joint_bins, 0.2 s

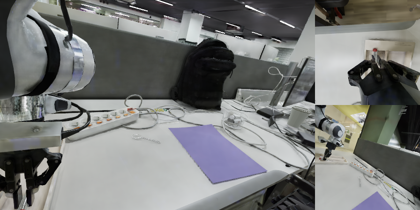R joints 26 37 19 -117 -4 144 49, 363 410 35, -22 1 -98, 6 100 -1, 15. Camera 77 324 361, 80 -48 -36, -45 -88 18

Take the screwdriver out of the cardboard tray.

126 121 130 125 130 123 127 1
